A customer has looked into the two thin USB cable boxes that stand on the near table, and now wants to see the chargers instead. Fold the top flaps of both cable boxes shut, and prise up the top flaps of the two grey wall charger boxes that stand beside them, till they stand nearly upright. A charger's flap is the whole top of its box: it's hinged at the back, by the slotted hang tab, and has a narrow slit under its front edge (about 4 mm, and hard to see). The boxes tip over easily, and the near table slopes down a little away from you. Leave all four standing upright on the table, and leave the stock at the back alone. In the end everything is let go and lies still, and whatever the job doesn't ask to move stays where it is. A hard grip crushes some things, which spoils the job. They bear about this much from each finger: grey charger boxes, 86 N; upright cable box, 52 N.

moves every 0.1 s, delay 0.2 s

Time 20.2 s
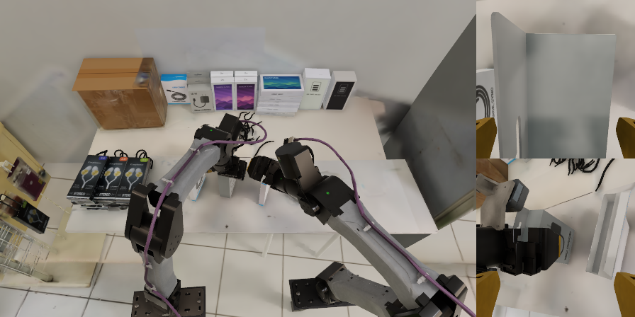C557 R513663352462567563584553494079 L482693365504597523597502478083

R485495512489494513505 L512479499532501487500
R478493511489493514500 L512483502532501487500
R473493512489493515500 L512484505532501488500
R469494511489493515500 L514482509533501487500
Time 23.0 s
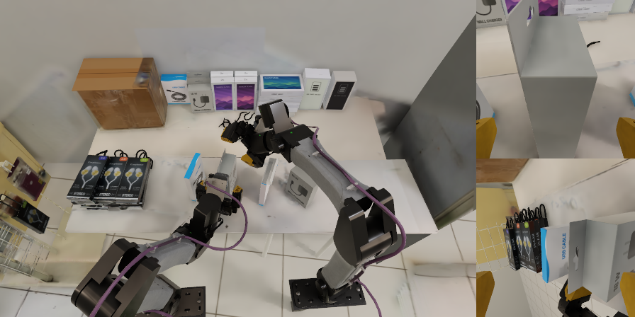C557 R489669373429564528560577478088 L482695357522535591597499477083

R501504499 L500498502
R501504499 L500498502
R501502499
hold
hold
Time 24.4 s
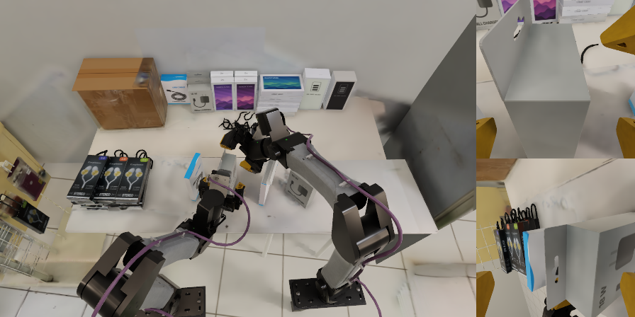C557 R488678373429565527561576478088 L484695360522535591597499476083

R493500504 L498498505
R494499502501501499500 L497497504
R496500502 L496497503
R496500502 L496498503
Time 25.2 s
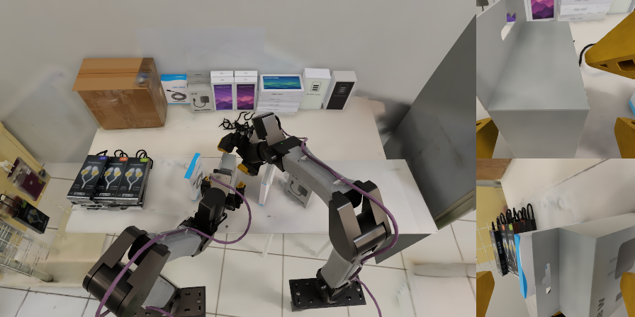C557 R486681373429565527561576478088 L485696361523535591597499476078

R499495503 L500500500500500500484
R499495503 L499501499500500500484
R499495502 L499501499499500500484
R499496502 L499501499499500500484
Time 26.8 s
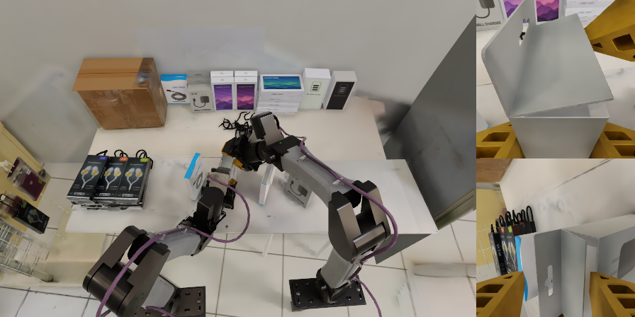C557 R485681373430566528562575477038 L483695362521534592598498478036

R498498500
R499498500
R495497500502499501500
R491495500503499501500
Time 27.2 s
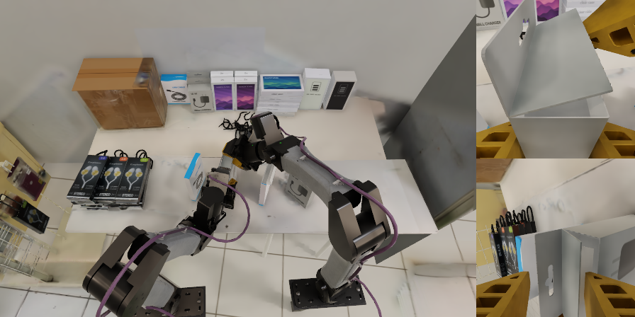C557 R485681373430566528562575478034 L483695362521534591598498478036

R487495500506499500500
R486494502508499499500
R488495504510501498500
R491496507511502497500
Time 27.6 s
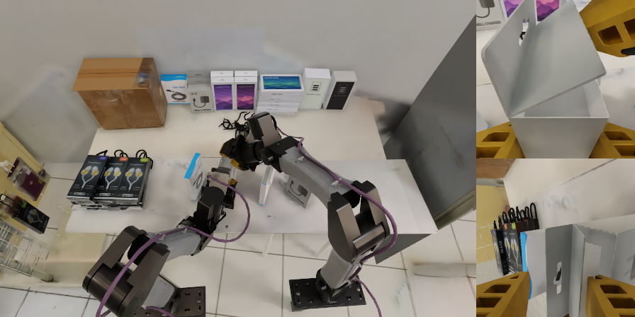C557 R482680372429564528562576481034 L484695362521534591598498478036

R495497507509502497500
R499499507506502497500
R503500506504502497500
R503500506504502498500
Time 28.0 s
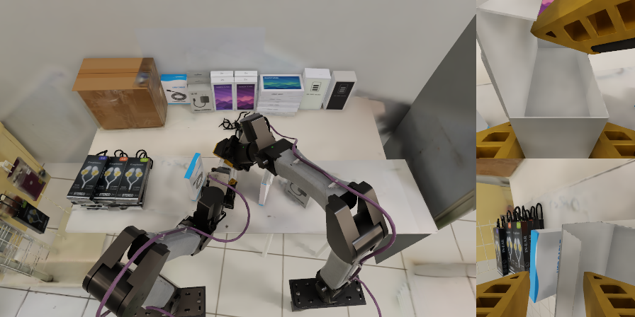C557 R478678372429563532562577487034 L484695362521534591597499478036

R503500505504502498500
R503501505503502498500
R502501504503502498500
R502501502
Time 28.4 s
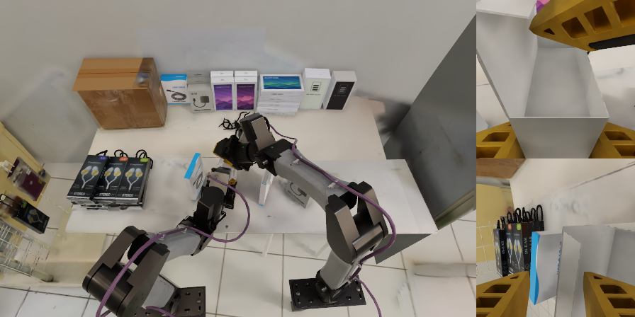C557 R478678373429563533562577487034 L484695362521534591597499478036

R501502500
R501502499
R501502498
R501502498
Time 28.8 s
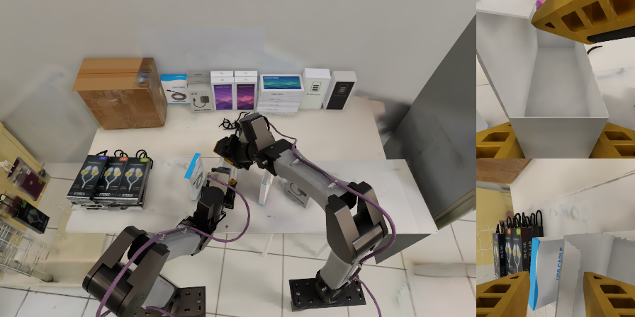C557 R479678374431563536563577489034 L484695362521535591597499478036

R501502498
R501502498
R501502498
R501501498
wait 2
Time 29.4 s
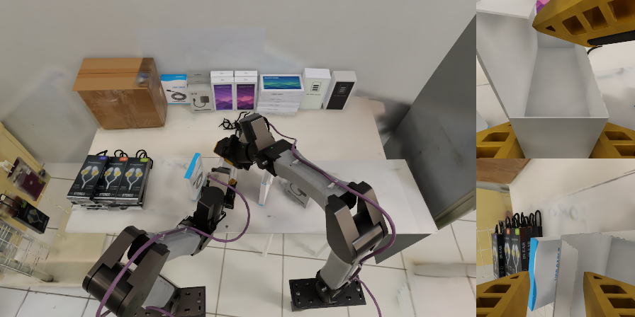C557 R479679374431563536564576488034 L484695362521535591597499478036

hold
hold
R506495494490498502521
R511492489480498503521
R522481488483498502526
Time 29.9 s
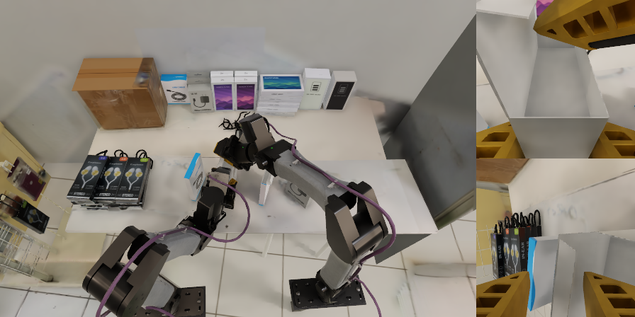C557 R479679374431563535564576488039 L484695362521535591597499478036

R533471493489499501515
R538474489491499499508 L500501499500500500540
R539470484493498498500 L500501499500500500540
R535468480495498497500 L496500498500498501532
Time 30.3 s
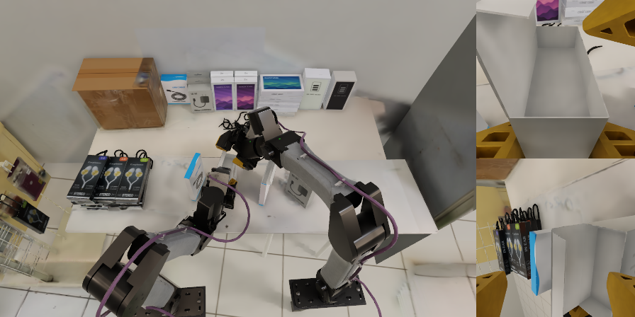C557 R485676373431566528563575479069 L484696362522535591597499477044

R533470479495497496500 L493497497501496501509
R532477477494497495500 L489496486501495502500
R533482477493498494500 L485494476500495502500
R533487475492498494500 L481488464502494501500
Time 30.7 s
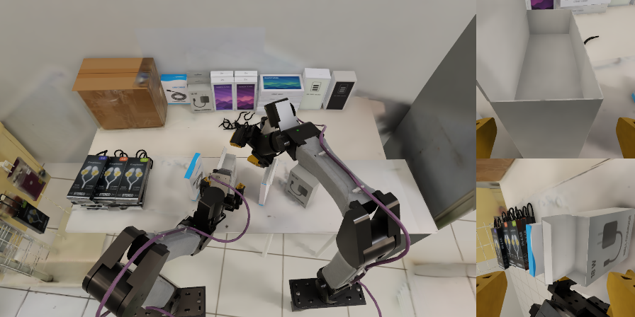C557 R496669371434570526566571477069 L484698361524539589597499475083

R533487475492498494500 L477485460503492501500
R533488475493498494500 L489482466507491498495
R533489475493498494500 L502482475509491496495
R532492476493498493500 L520489484509493496490
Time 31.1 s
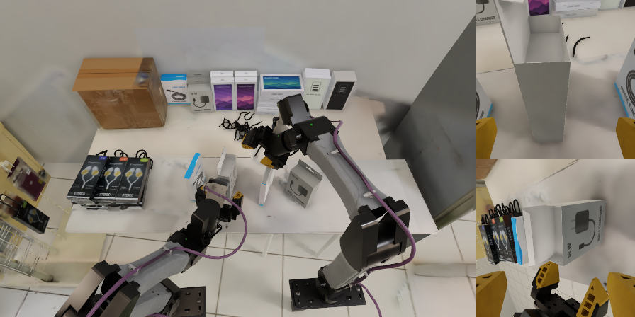C557 R505667367439576522571565474069 L483691350526535590596498473082

R531493477493498493500 L529491489510493495493
R528498480494498494500 L536494494511493494490
R526502482494498494500 L541489497513493491494
R519507485494499495500 L540486500513494491490
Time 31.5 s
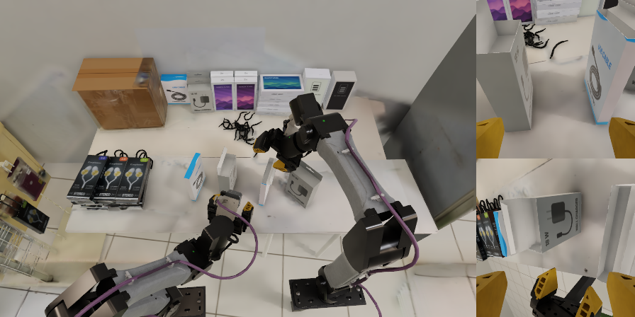C557 R514667363443580517575559472069 L494692341531532590595500467071

R514511487493499496500 L537484501512495490493
R509509488494500498500 L520481504510494490500
R508507488494500498500 L507481506508492491500
R507504489494501499500 L498480508507492492500
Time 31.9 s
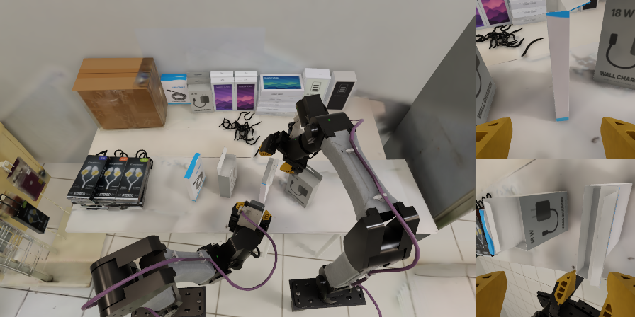C557 R518669362446583515578556473069 L508696337535529589593504463060

R507501491495501499500 L497483507506492493500
R507501491495501499500 L497486506505493494500
R507501491495501499500 L497487506505493494500
R505501491496501499500 L498489505504494495500
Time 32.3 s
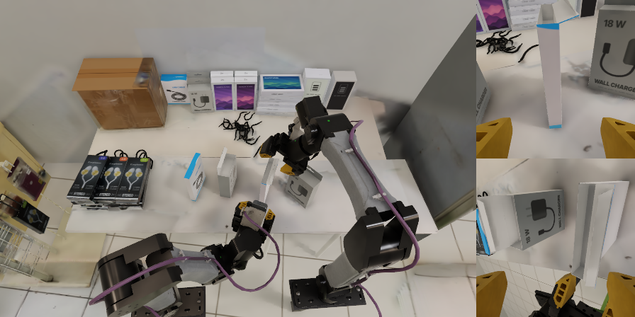C557 R518670361446583514578556473069 L510694338534526591593502464060

R503500493497501499500 L498492504503496496500
R501499495 L498495502501497498500
R501499497 L499498501
R500498499
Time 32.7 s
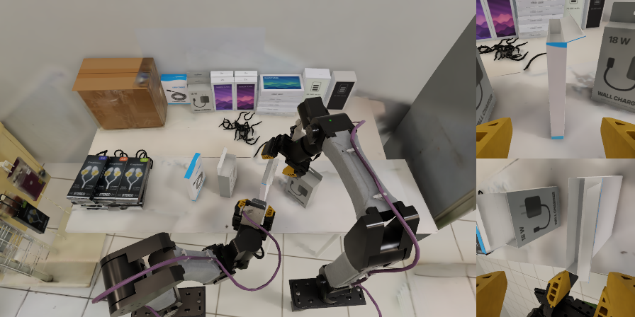C557 R520670360447584512579554470069 L509691339531521593595499469060

L500502499
L500503499
L500503499
L499503499
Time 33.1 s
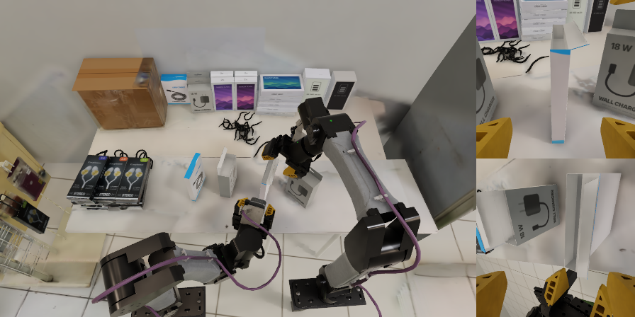C557 R520670359447584512579554470069 L509691340529520594596498470060

L500503499
L500503499
hold
hold
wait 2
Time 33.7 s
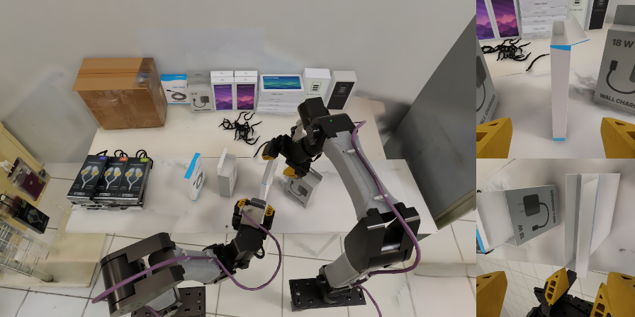C557 R520670359447584512579553470069 L509691339529521593596499470060

hold
R499505502501499501500 L506500507501502499500
R498510504503499501500 L511501514501502498500
R497517504503499501500 L514503523501502498500
R495519506504499501500 L514503529
R494517507504499501500 L511502531
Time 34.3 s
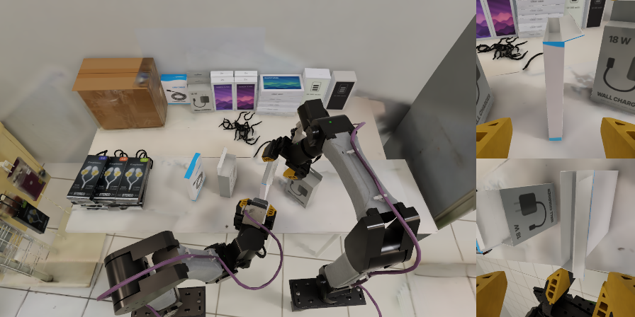C557 R520672358448585511579553469069 L511693340531522593595499469060

R494514507504499501500 L510502530
R493509507504499501500 L508502526502501499500
R493505506504499501500 L506501524
R493502506503500501500 L503499517503500500500
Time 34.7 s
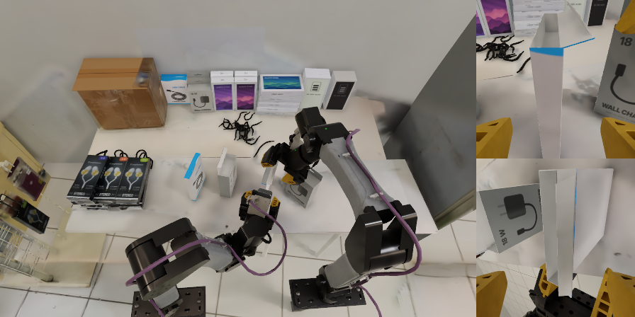C557 R520678358448585510579552468069 L514696349530523593595498469060

R494501506503500501500 L501499513
R495501506 L500499509
R495501505 L499497508
R495501505 L498497508502499499495
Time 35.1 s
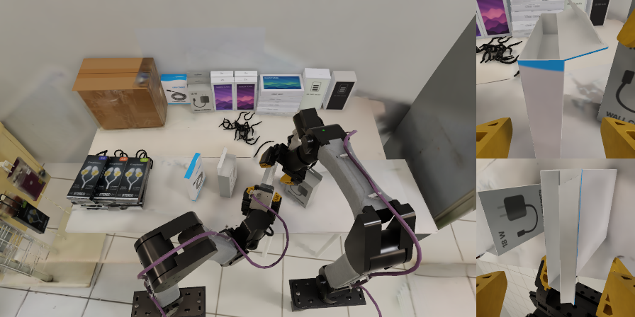C557 R519679358448585510579553468069 L516697352530523593595499469060

R495501504 L498497507502499499495
R496501505 L498497507502499499490
R497501505 L497497507502499499490
R497501505 L498498506502499500490
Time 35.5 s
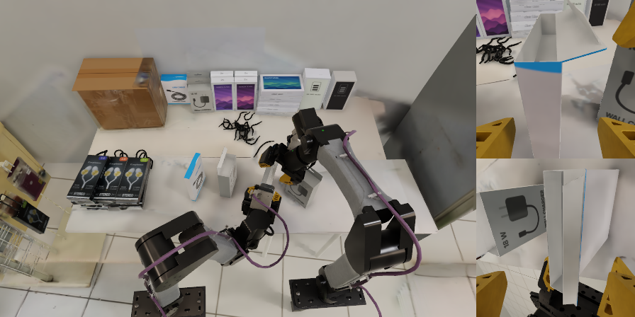C557 R518679358448584511579553468069 L516697353530523593595499469054

R497501505 L500498504502500500490
R497501504 L501499501501500500490
R498502503 L500499500501500500490
R499502501 L500500500500500500490
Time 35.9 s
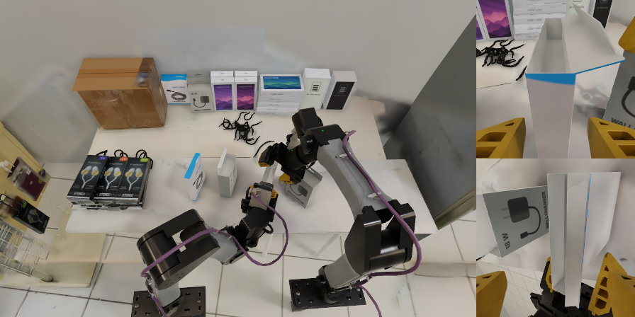C557 R518679359447584512579554469069 L515696354530521593595499470038

L499500500500500500490
L499501500499500500490
L499501500499500500490
L500501500500500500490
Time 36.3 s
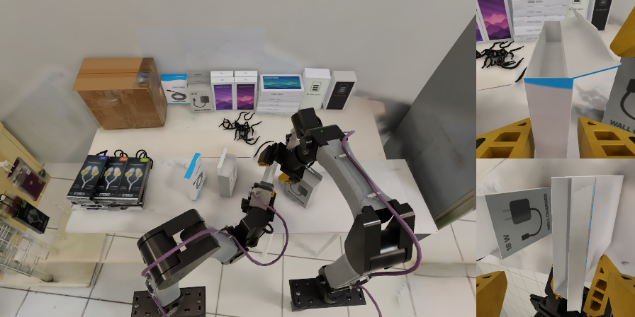C557 R517679359447584512579554470069 L516696354530520593595499470024

L500501499500500500491
L500501499500500500493
L500501499500500500495
R500501500500499500460 L500501499500500500495
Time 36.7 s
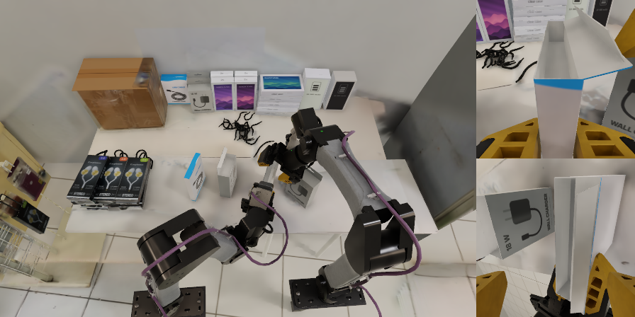C557 R517679359447584512579554470069 L515696355530520593595498470017

R500501500500498500460 L500501499500500500505
R499501500500498500461
R498500501500498501481 L501502498
R497500501500498501490 L501501498
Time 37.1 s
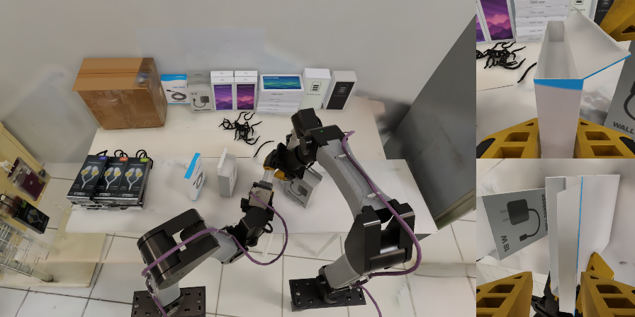C557 R518680359448584512579553470026 L515696355529520594596498471016

R497499501
R492500502
R486501504
R487506504
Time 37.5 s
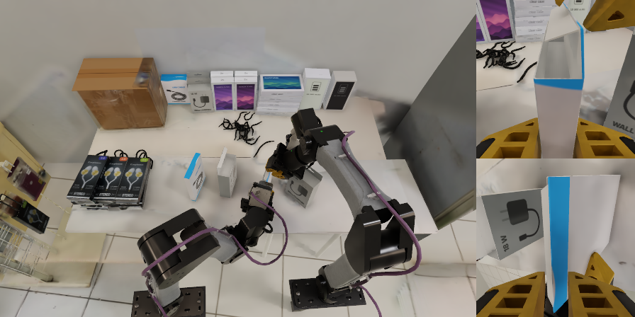C557 R518680359448585512579553470012 L515696355529520593596498470016

R491510506
R494510506
R497511504
R498509502
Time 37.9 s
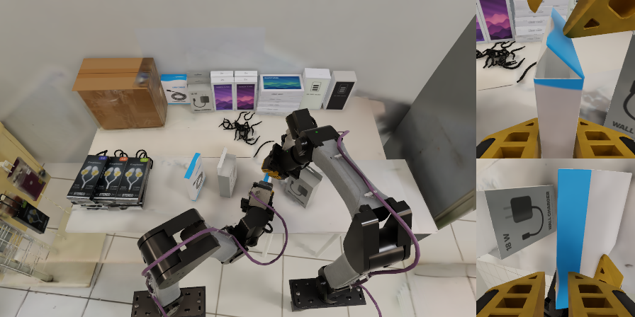C557 R515680359447584512580554473012 L515696355529520593596498470016

R498508502
R499507501
R499506501
R499506501497501500500
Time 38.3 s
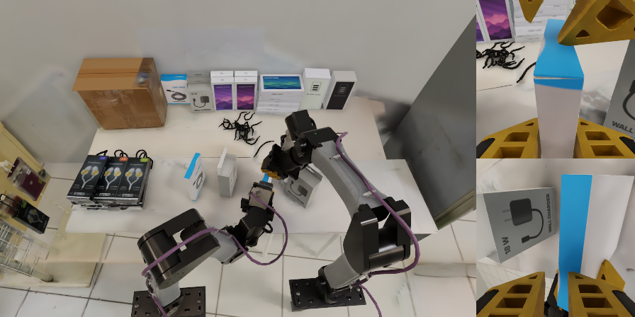C557 R514681360447584513580554474012 L515696355530520593595498470016

R499506501497501500500
R499506500
R500505500
R500506500
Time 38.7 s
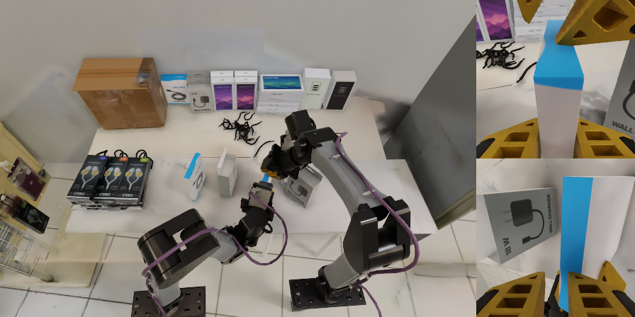C557 R514682360447584513579555473012 L515696355530520593595498470016

R501505499
R501505499
R502505499
R502505499
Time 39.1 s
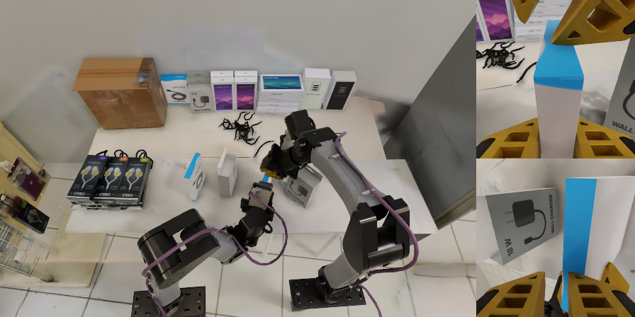C557 R514682360446583513579555473012 L515696355530520593595498470016

R502505499
R502505499
R502505499
R503492496497500497500 L500501500499500501504
R504480493494500497500
R506471495496500497500
R508462497500499498500
R513463496506498499505 L500501500499500501540
R517468495510496498505 L500501500499500501540
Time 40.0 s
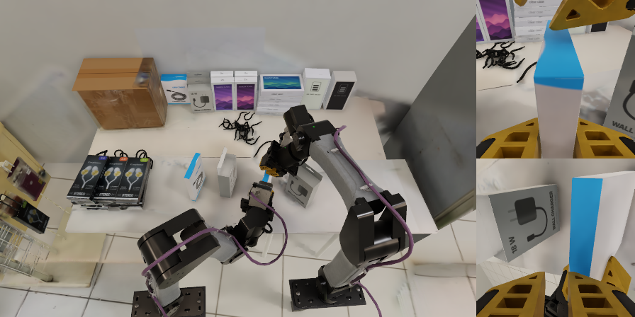C557 R513678361447584509579553470012 L515696355530520593595498470016

R523476491513494498508 L498500498499499501527
R526474489518493498505 L497497496500499500505
R529475484522492498508 L491494485500498500500
R530478481524491497505 L486490474500497500500
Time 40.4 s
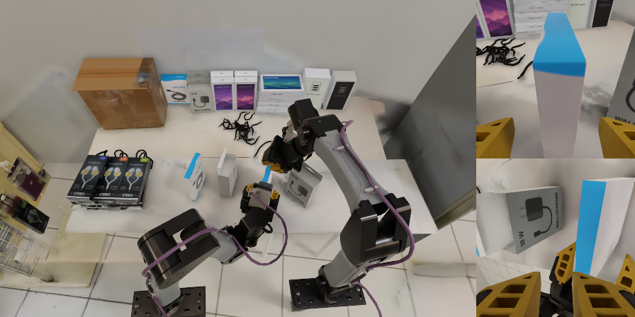C557 R516674361447584511580554475019 L515697355529522593595500470057

R530481483526490497508 L483484460500496499500
R529483487528490497505 L481482454500496497500
R528485488529489497508 L483485461495494493500
R526485487529489497506 L485490472491492489500
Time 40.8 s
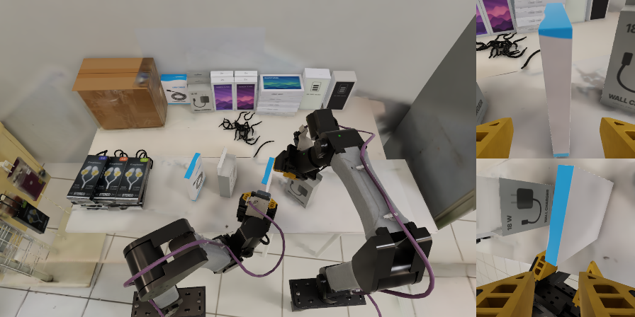C557 R525672355447583520582555488029 L512696345530524592595503468059

R524484487529488497508 L491489487486490485507
R522484487530487497505 L496489494483489483507
R521484487530487497508 L503481502481489481506
R520486487530486497506 L508474505481489479500
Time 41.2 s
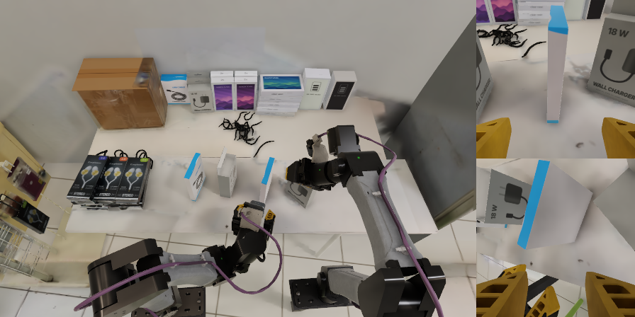C557 R534673349448579532584553504039 L509692336530530591596491472063

R518486488531486497508 L510473508480490479505
R517488489531486496505 L510473509479490479500
R515489490531485496508 L511473512479489479505
R514490492532485495505 L513473512479490479500
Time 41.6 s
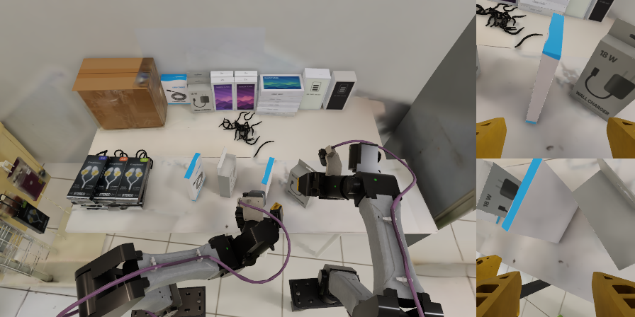C557 R542674345447573543585549520048 L513685337529539587594470483069

R513493494532485495508 L518476513479490479505
R512495495533484495505 L521483514478491481500
R512497498533484494508 L526489515477491482505
R512498500534484494506 L528490516477491481500
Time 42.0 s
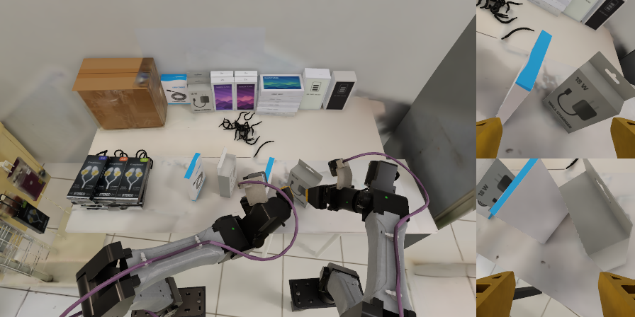C557 R549677342445565552583542536058 L519674341531548582586448498075

R511501501534485493508 L530492519478491480505
R512504502533485494505 L531494520478491480500
R512506503532486494508 L530498521478491481505
R513505503532488494506 L530499522478492480500
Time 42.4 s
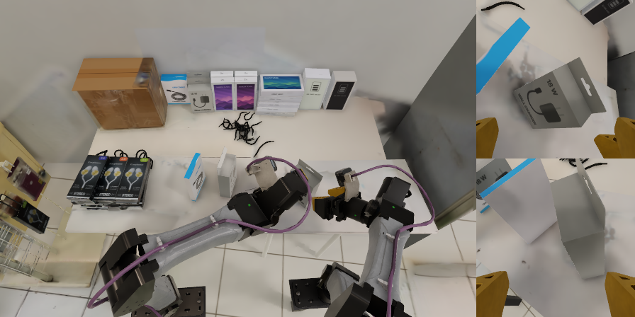C557 R554682341441554560580531552067 L529670347535558574575435516081

R511505502530490494508 L526501522479492481505
R510504501528492495505 L523502522479491481500
R508503501522495497508 L518499521483492483505
R506502500517497499505 L514496520486493486500
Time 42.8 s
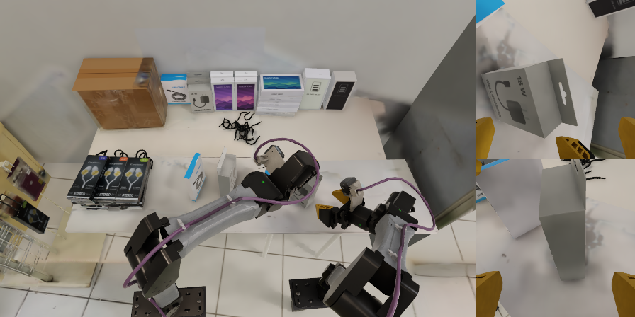C557 R559689341436542564576519563077 L537670354540565564561429535087

R503496500514498499500 L508496514491495490500
R501492500511499499500 L505496509495496494500
R500489500509499499500 L503498504497497496500
R499489500508500500500 L503498504498498497500
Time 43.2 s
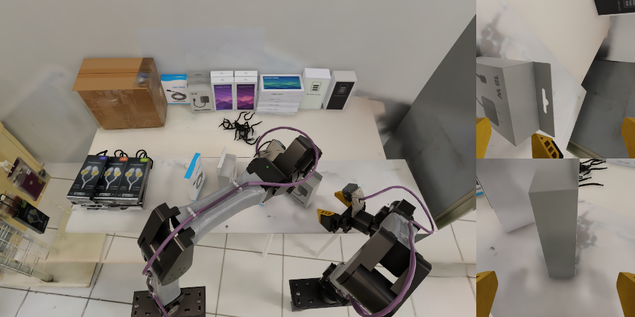C557 R561694341434536566574512567083 L541669359545568558550427547091

R500489500507500501500 L503497505499498498500
R500489500506501501500 L503497505
R499491500505501501500 L502497505
R498493499 L501499504
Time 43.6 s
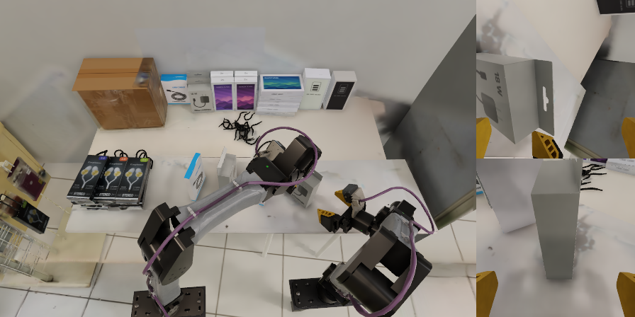C557 R561693342434534567573508568083 L541669359545568558549427548091

R498495499 L499500503
R500497500 L499500502
hold
hold
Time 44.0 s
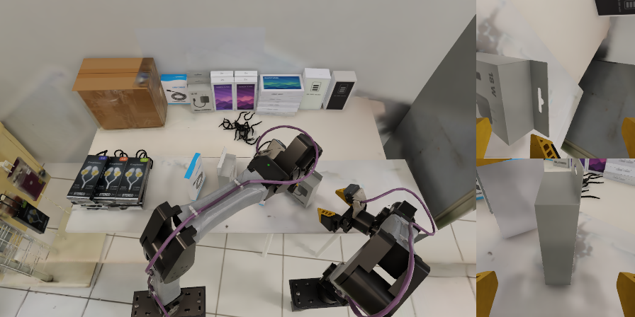C557 R561691342434531569573506568083 L542669360545568558547427549091

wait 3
R500501512499502500500 L502504503502500499500
R500502524500505499500 L505508505503499499500
R493503530502505499500 L506516506503499499500
R490502533502504498500 L506525506
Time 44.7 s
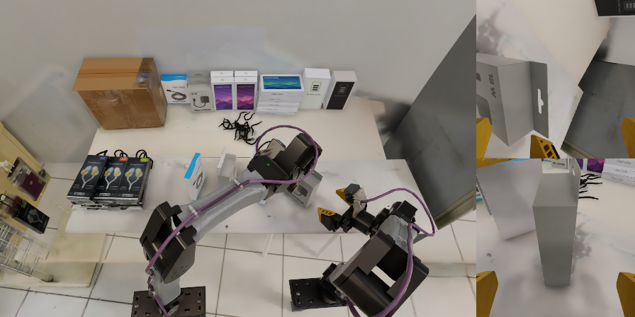C557 R561691342435531569574507567083 L542669360545568558547427549091

R490503533502504497500 L504529504
R491502533503504496500 L503527503501499501500
R493502527503504496500 L503519504
R494503523502504496500 L503512504
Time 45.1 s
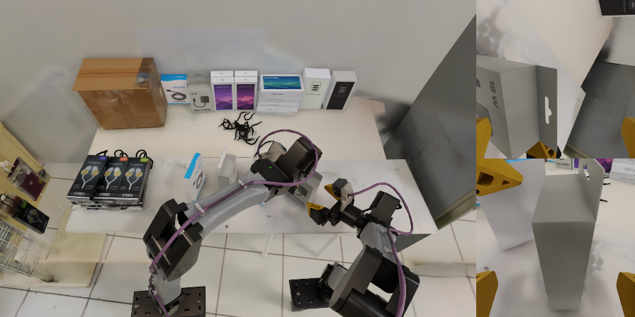C557 R553694348433530567573510568083 L543675361545568558547427549091

R498503519502504497500 L502509503
R500504514501503497500 L501509502
R503503511501503497500 L500509502
R503502510502502496500 L499509501
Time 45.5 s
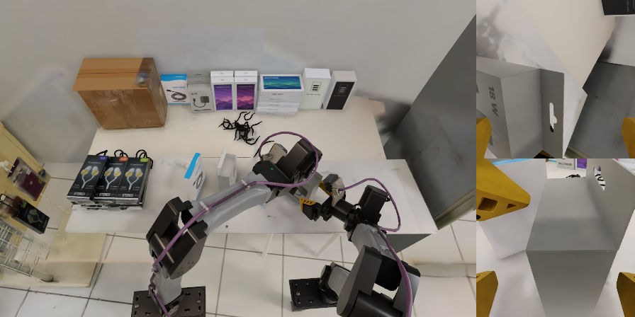C557 R549695351432530567572510568083 L544677362545567558547426549091

R503502509502502496492 L499509501
R503502509502502496492 L499508501
R504501508502502496484 L499507501
R504501508502502496484 L500503501
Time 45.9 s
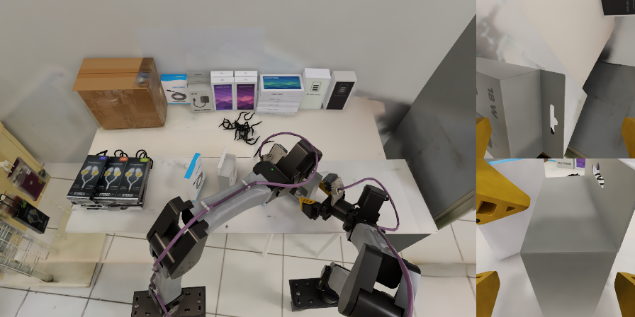C557 R549695352432531567572511568078 L544678362545567558547426549091

R504501507502502497484
R503499506502502497484
R502498504502501498484
R501499502501500499484
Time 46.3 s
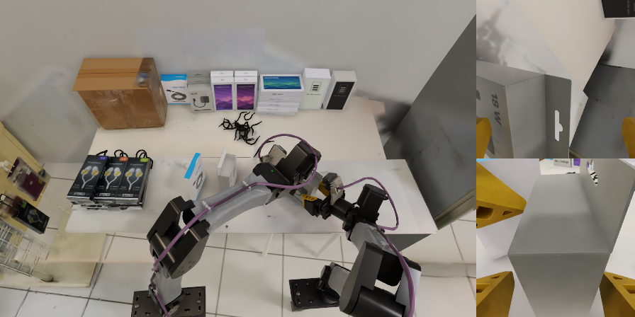C557 R550696353434532568573509567055 L544679363545567560546426549091

R501499501501500500484
R500499500500500500487
R500499500500500500490
R500499500500500500491
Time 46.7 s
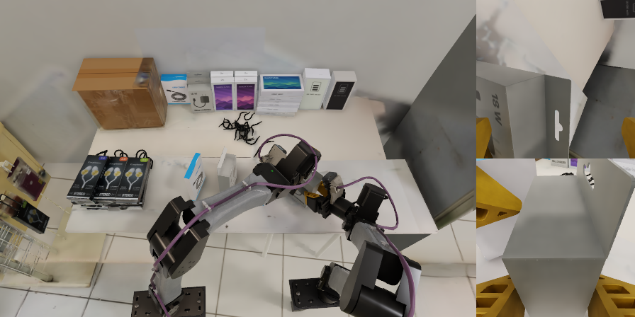C557 R550696354435532569574507567037 L544679363545567560546426548091

R500499500500500500492
L500501499499501501460
L500501499499501501460
L500501499499501501461
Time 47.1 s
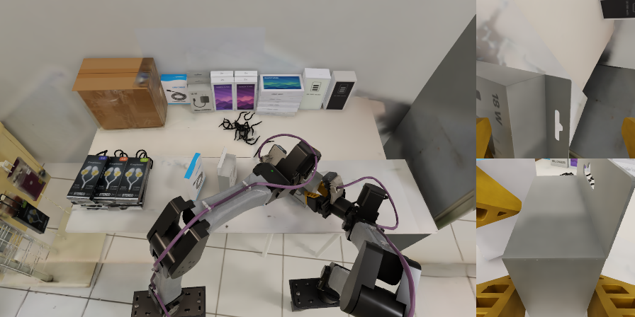C557 R550696354435532569574507567036 L544679363545567560546426548081

L500499499500501500481
L500498499500501500491
hold
L501498499
